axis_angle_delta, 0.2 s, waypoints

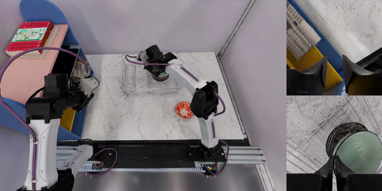R 451 -38 154, 52 21 -83, 73 -62 30, 4. L 196 302 284, 60 -18 -78, -62 -72 -32, 29. Camera -112 13 858, 50 3 -87, 0 -100 -3

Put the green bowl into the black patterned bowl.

right position: 1.0 0.3 -1.4; rotation: 0.54 -0.84 0.01 3.6; gripper: 0.0
left position: 0.0 0.0 0.0; rotation: 0.27 0.96 0.00 0.7; gripper: 3.0
